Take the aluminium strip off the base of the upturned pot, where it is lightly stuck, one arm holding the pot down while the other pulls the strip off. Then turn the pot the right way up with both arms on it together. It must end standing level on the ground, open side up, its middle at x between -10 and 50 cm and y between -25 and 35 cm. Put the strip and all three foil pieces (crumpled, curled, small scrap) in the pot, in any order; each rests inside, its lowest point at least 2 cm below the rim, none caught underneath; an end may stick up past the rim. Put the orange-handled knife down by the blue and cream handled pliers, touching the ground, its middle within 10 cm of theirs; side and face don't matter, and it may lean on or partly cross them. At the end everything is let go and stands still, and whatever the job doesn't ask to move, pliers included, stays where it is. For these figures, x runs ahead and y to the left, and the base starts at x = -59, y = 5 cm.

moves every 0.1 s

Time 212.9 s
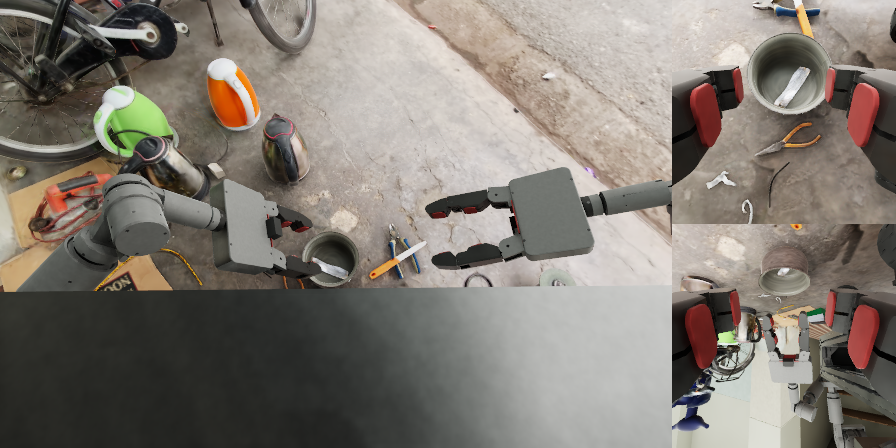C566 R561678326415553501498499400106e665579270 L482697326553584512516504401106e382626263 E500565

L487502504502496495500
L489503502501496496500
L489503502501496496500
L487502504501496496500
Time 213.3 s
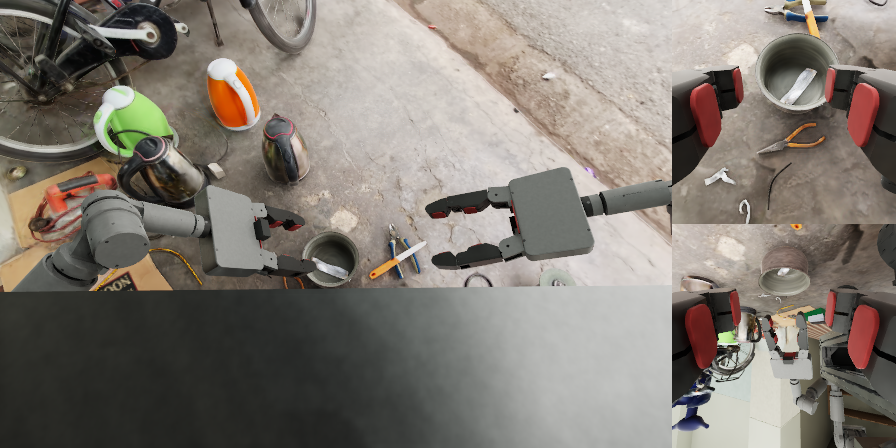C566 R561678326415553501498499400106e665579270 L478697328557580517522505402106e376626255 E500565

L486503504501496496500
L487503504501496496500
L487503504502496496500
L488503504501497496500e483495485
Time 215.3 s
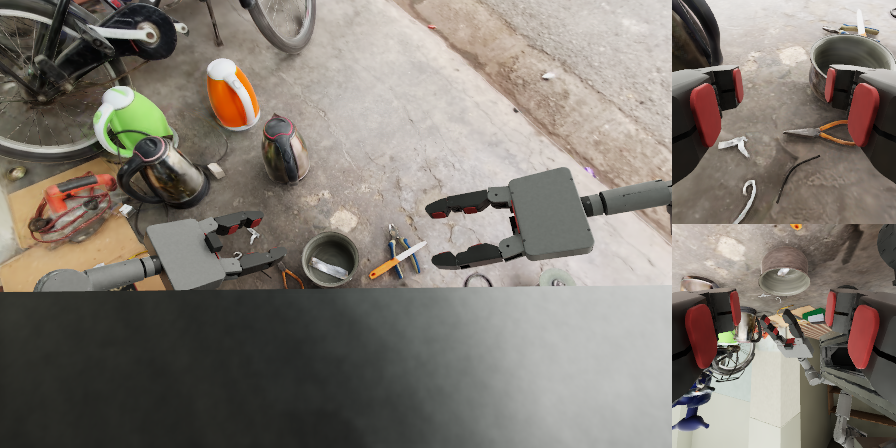C566 R561678326415553501499499400106e665579270 L453706338567558547554506416106e357618225 E500565

L490507505503492497500
L490508505503492497500
L490509505502491497500
L491507505502492497500
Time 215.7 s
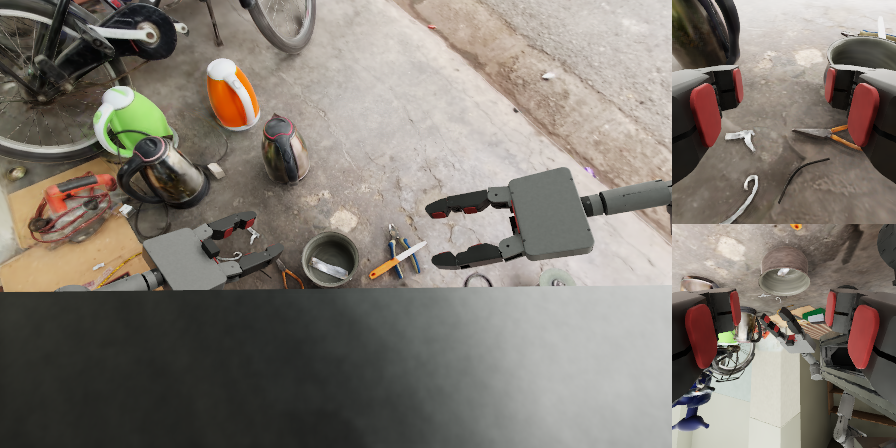C566 R561678326415553501499499400106e665579270 L449709340563553557563507423106e360618220 E500565

L492508505503492497500
L492509506503492497500
L492509505502492496500
L492508506502492496500
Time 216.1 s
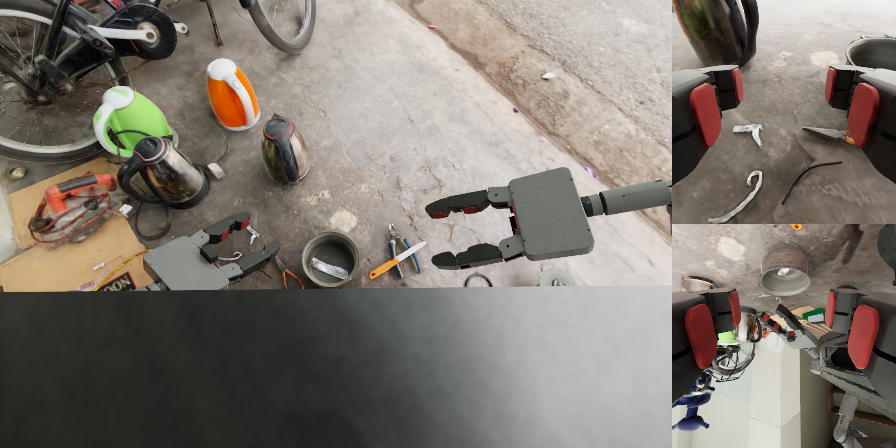C566 R561678326415553501499499400106e665579270 L445713343559547566572508431106e368621215 E500565

L493508506502492496500
L493509506503492497500
L493509506503492497500
L493508507502492496500
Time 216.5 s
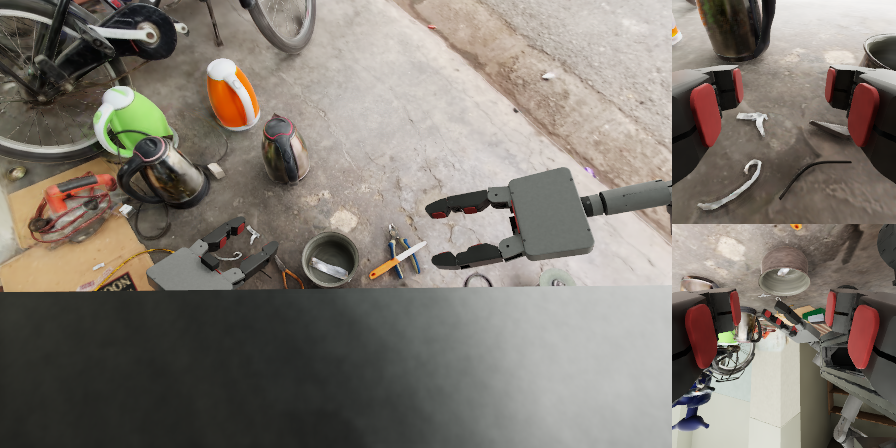C566 R561678326415553501499499400106e665579270 L442718343553543573579506439106e383624211 E500565

L495504506502494497500
L495504505502495498500
L494507504502494498500
L494508505502494497500
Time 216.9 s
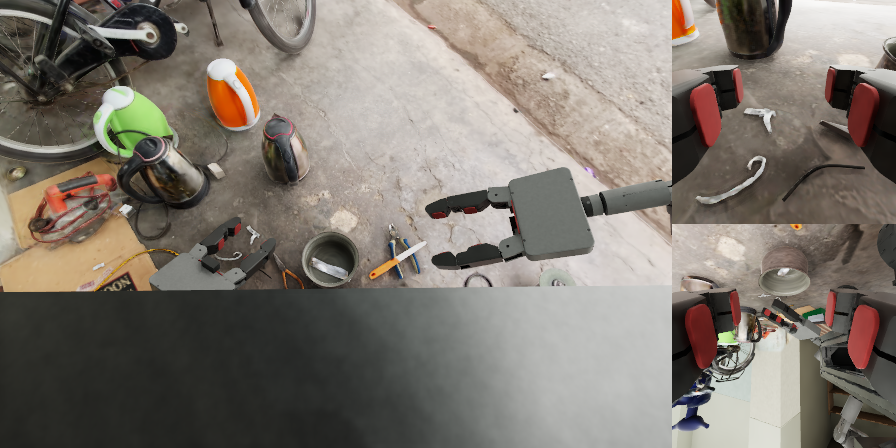C566 R561678326415553501499499400106e665579270 L439721345548540578584505446106e393626213 E500565

L496506505502494497500
L495505506502494498500
L496504504502496499500
L496503504502497499500
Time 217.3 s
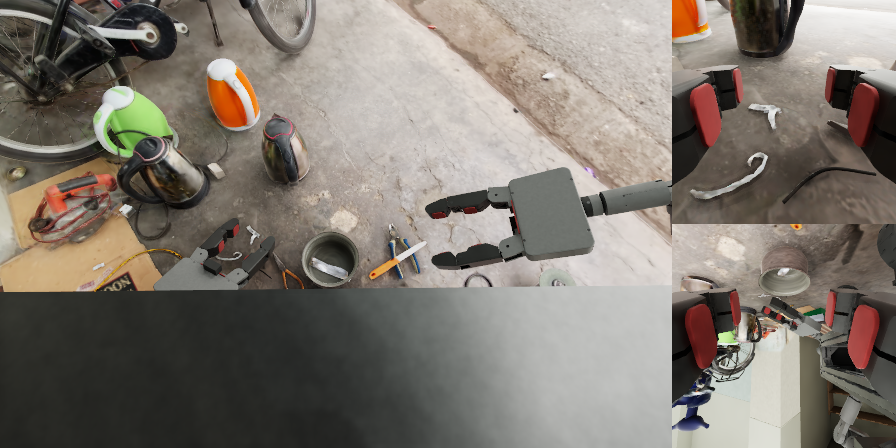C566 R561678326415553501499499400106e665579270 L437724347543536583588505452106e399627217 E500565

L497504503501497499500
L497504503501497499500
L497504503501497500500
L497503503
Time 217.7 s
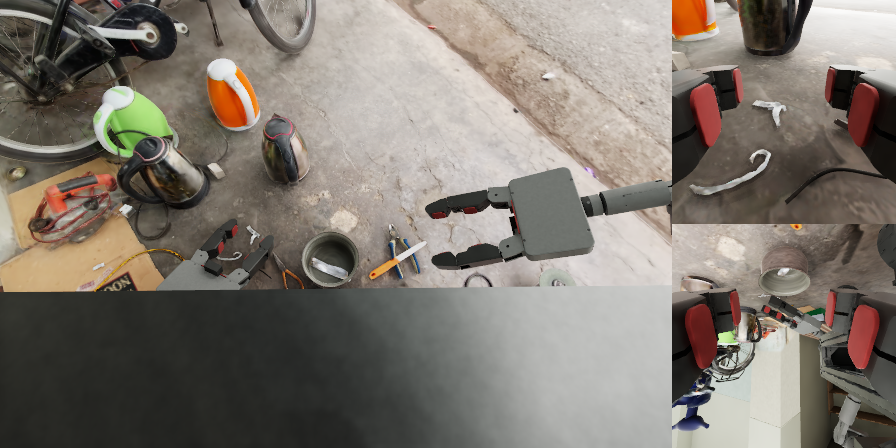C566 R561678326415553501499499400106e665579270 L436726348540535585590505456106e401628221 E500565

L498503502501498500500
L498503502501498500500
L498503502500498499500
L498502502501498499500
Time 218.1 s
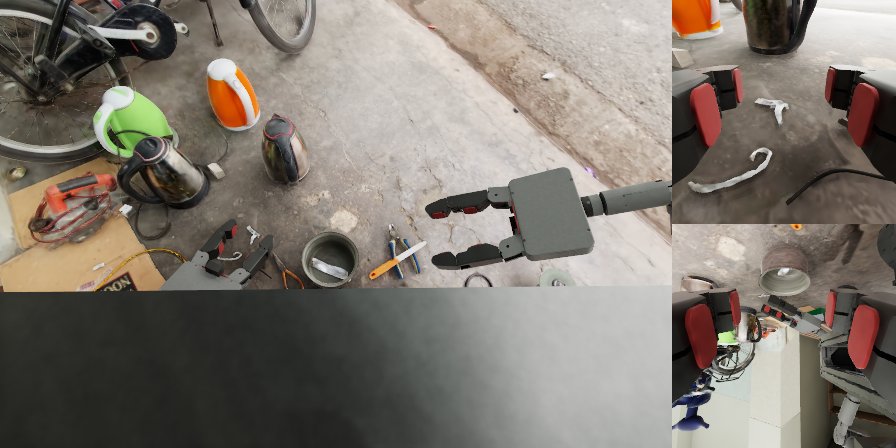C566 R561678326415553501499499400106e665579270 L435727348538534586591504458106e402628223 E500565

L498503502
L498502502500498500500
L498502502
L499503501501498500500
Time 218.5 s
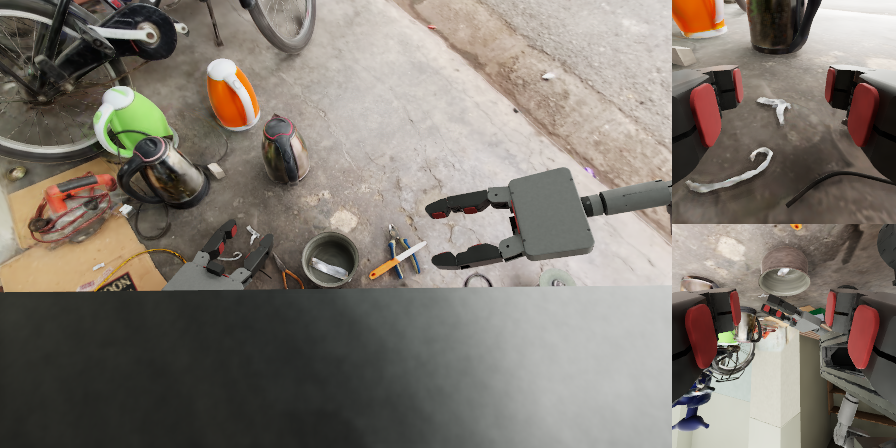C566 R561678326415553501499499400106e665579270 L435728349536534587592504461106e403628225 E500565

L498503501
L498501503501498500500
L498502502
L498502502501498500500
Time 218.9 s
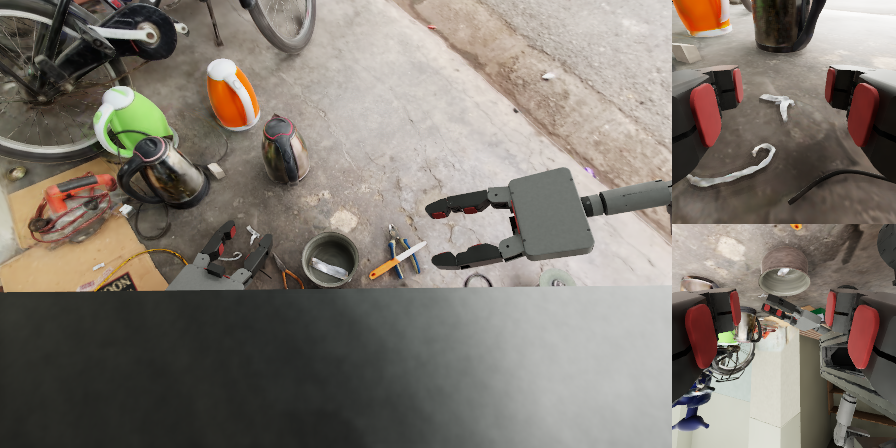C566 R561678326415553501499499400106e665579270 L434730349534533588593505463106e403629229 E500565

L499501501
L499499502
hold
hold
L500501501
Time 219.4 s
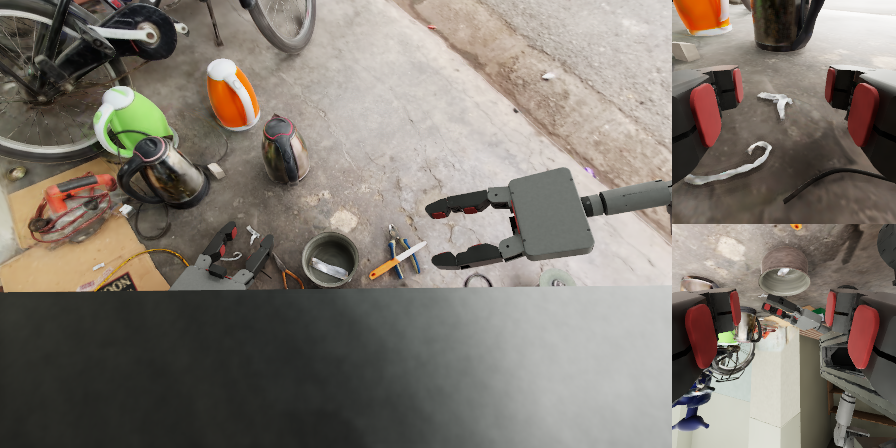C566 R561678326415553501499499400106e665579270 L434730349533532589593505464106e403629231 E500565

L499503501
L499503502
L500503502
L500503503
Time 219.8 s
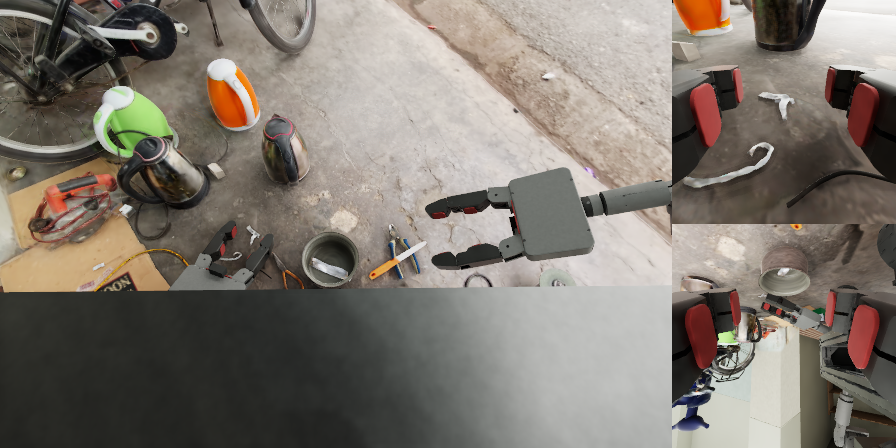C566 R561678326415553501499499400106e665579270 L434731350533532589593505464106e402629234 E500565

L500503502
L500502503e500500512
L500503502
L501503502
